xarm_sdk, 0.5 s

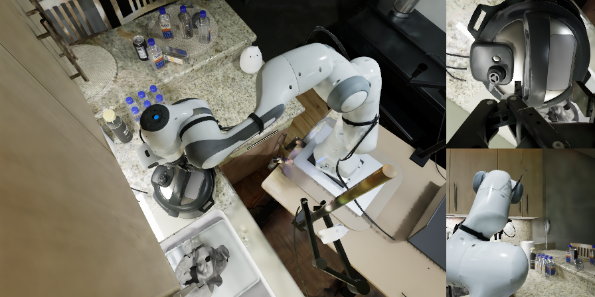R 344 577 581, 0 0 -100, -87 -49 0, 60. Camera 22 690 1454, 28 -28 -92, -72 -69 0
arm.set_servo_cartesian([343.9, 577.5, 581.4, 179.9, -0.2, -60.7])
arm.set_gripper_position(580)

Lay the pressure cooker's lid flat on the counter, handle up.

arm.set_servo_cartesian([338.5, 585.0, 515.2, 180.2, -0.1, -62.1])
arm.set_gripper_position(578)
